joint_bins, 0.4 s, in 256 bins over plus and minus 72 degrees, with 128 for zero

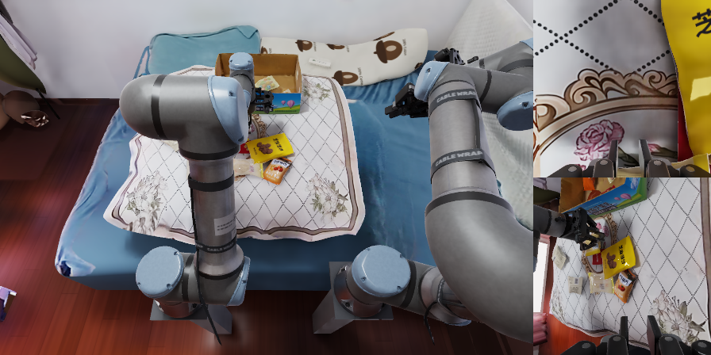R joints -108 -76 -112 -80 133 -13, 388 -330 330, 23 65 -73, 1 -75 -66, 20. L joints -94 -120 -99 -52 90 -274, 602 84 21, -1 0 -100, -100 0 1, 21. Camera -192 -9 931, 53 2 -85, 0 -100 -2

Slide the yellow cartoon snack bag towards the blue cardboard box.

128 128 128 128 128 128 59 134 131 127 126 128 134 64
